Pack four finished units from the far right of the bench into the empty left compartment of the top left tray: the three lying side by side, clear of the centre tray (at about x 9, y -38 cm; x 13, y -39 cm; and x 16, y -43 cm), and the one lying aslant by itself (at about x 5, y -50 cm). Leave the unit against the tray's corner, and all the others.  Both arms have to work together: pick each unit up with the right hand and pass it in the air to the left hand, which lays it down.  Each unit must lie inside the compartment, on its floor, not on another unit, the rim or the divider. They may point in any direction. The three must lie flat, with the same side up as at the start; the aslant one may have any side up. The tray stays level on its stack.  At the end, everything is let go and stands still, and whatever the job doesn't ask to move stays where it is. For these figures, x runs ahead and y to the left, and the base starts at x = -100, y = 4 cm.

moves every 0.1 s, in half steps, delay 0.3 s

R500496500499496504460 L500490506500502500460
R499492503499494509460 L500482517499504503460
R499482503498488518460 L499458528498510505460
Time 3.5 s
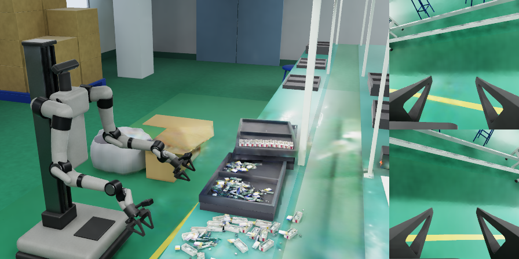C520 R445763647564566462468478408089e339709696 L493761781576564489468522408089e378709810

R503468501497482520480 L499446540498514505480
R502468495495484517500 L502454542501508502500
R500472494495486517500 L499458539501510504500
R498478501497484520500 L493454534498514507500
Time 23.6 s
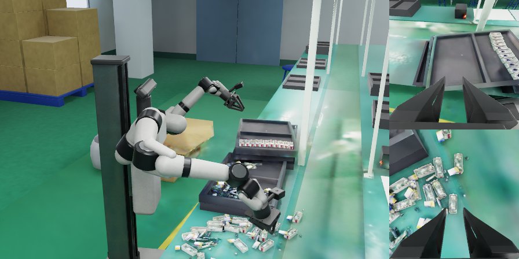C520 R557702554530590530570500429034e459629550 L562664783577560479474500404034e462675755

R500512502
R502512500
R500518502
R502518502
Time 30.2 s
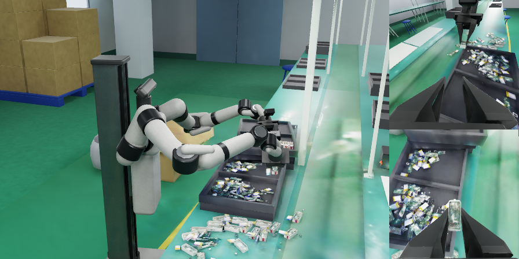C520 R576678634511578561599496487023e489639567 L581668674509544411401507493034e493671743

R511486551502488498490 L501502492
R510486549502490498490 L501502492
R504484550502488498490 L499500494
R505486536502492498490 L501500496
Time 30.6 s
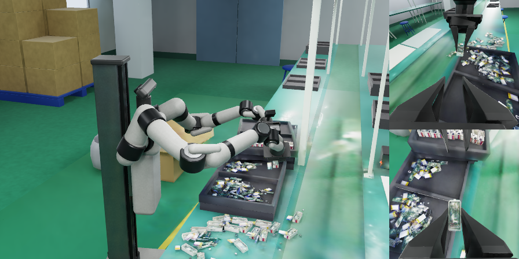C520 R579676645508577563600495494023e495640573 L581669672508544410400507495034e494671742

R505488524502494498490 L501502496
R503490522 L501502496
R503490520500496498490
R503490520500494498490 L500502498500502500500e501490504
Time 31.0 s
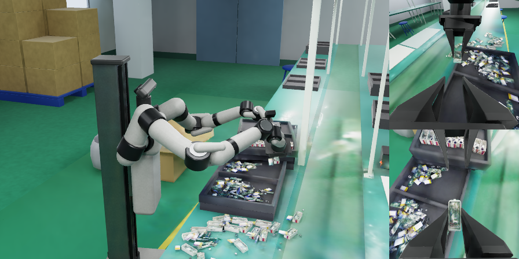C520 R580675653505576565600493499023e498641578 L581669671507544410400507495034e494671742

R502490518 L500502498e501490504
R502492518 L502500500
R502490516502496498490 L504498499
R499492510
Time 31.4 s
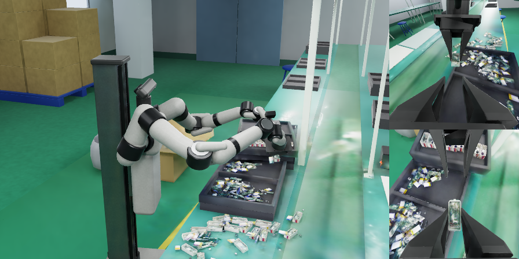C520 R581674656504576565600493501023e500641580 L581670671506544410400507497034e494671742

R499494504
R498496502
R498496502
R498496502
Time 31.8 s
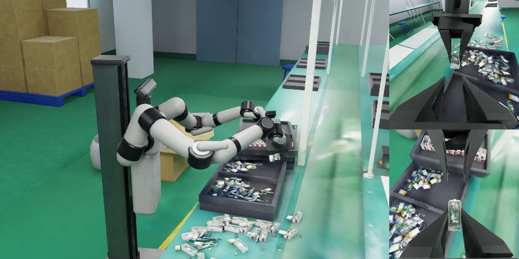C520 R581673657505575566600492502023e500641581 L581669671507544410400507496034e494670742

R498496502
hold
hold
L498502488
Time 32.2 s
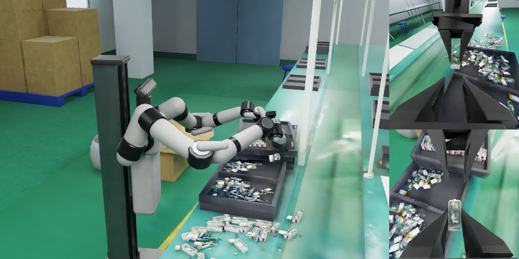C520 R581673657504575566600492503023e500641581 L581669671506544410400507496034e495670742

L499504478504500499500
L500508466
L501504458504500498500
L501506460
L500506466
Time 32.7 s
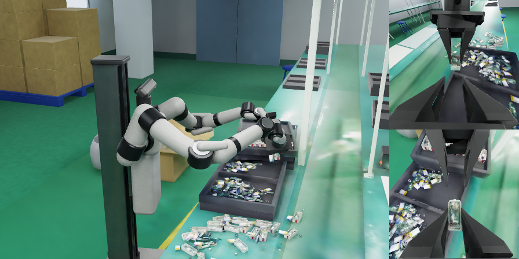C520 R581673657504575566600492503023e500641581 L581671668507545411400507496034e495670741

L501506478
L500504484
L499502492500500500480
L499500496500500500480
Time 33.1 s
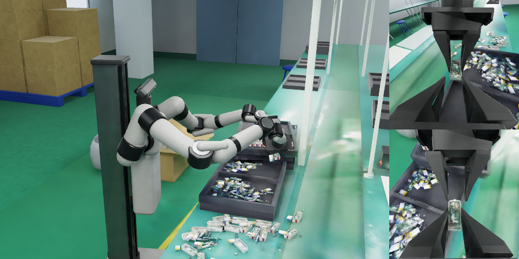C520 R581673657504575566600492503023e500641581 L582672661507545411400508497034e497671739

L502500498502500500489
L502500500502500500492
L500500500500500500492
L500500500500500500492
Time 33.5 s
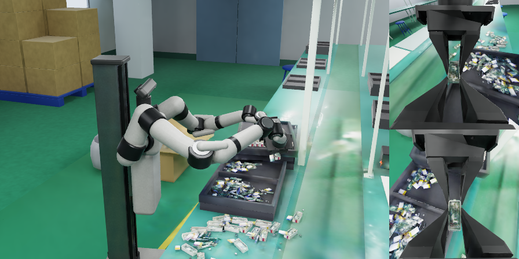C520 R581673657505576565600491503023e500641581 L581672660506545411400508497023e498671738

R500500500500500502514
R500500500500500502514
R498500502500500500511
hold
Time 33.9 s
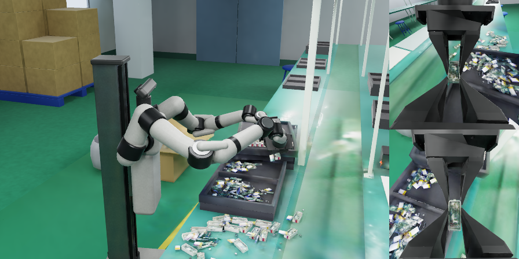C520 R581673657505576565600492502025e500641581 L582672660506546411400509497023e498671738

R501504496
R502504498
R501488492
R500474484
R493468459498502500495 L500494514500498502490
R488466437496504501495 L497490527
R491478447 L499488526
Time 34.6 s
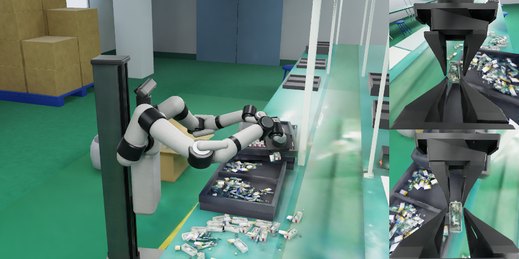C520 R581671656504575566600492503035e499640579 L582672660506546411400508497023e497671739

R489498445496506502500 L499490540500492500490
R482510440496506502500 L502490560500484502490
R479516434496508503500 L506492574502480502490
R482522426497510504500 L510498573503478504490
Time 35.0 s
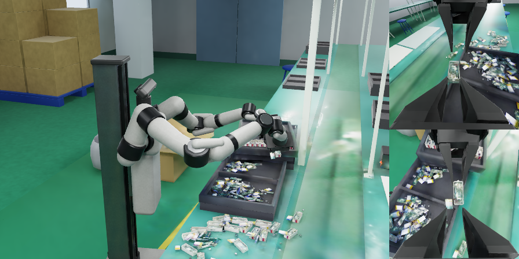C520 R579667647506577564600492501031e495637574 L582670665508545411400508495023e496670741

R483520430497510504500 L511502569503476504490
R485516433496508503500 L515504571503474504490
R483516436496508501500 L513504569503474504490
R484516438496508501500 L513504571503474504490
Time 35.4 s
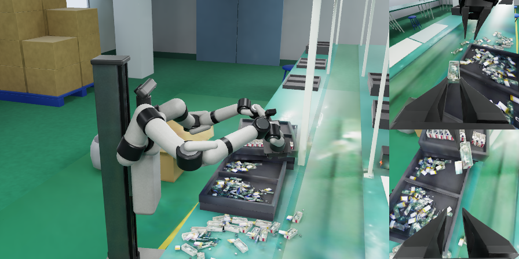C520 R575671632507579561600495495031e488637566 L585669682523547415403505477023e490670746

R486514439496508501500 L511502569503476504490
R486512439496508501500 L511502569501474504490
R484512440496506501500 L514502573500474502490
R486514441496506501500 L513504571502474502490
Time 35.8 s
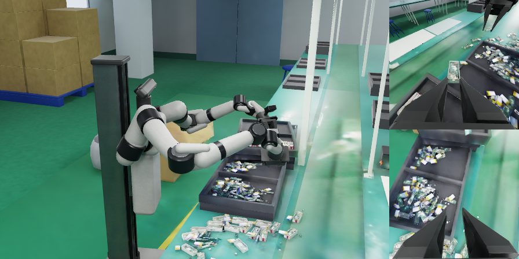C520 R571674620509581559599496490031e482636561 L587669696537549421409503459023e486670749

R486514443496506503500 L513504571503474504490
R485514446496506503500 L516502575503474504490
R483512448496506501500 L516502575501474504490
R483512448 L516502575501472504490
